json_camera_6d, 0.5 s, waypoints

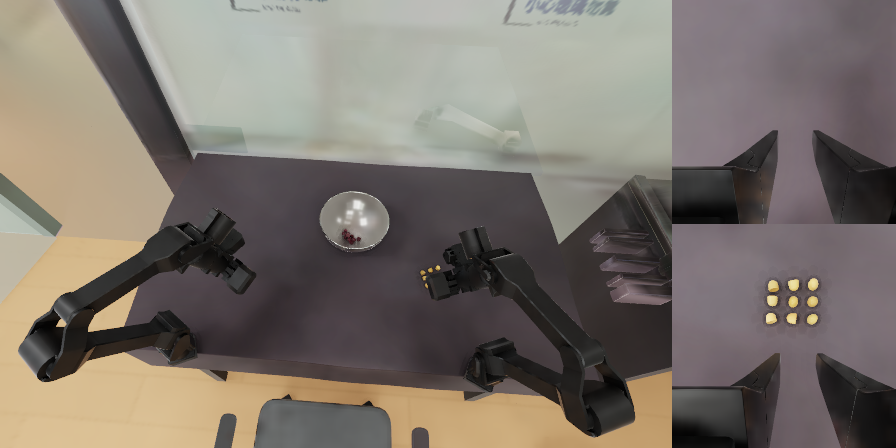R 307 154 901, -10 25 96, 96 -22 16, 25. L -264 115 889, 19 30 93, 79 51 -33, 24. Camera 936, 1 -56 -83
{"right": {"position": [0.307, 0.154, 0.901], "rotation": [-0.251, -0.942, 0.221, 0.963, -0.218, 0.161], "gripper": 0.025}, "left": {"position": [-0.264, 0.115, 0.889], "rotation": [0.576, -0.805, 0.139, 0.794, 0.511, -0.329], "gripper": 0.024}}

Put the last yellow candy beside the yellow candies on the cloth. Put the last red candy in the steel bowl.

{"done": true}
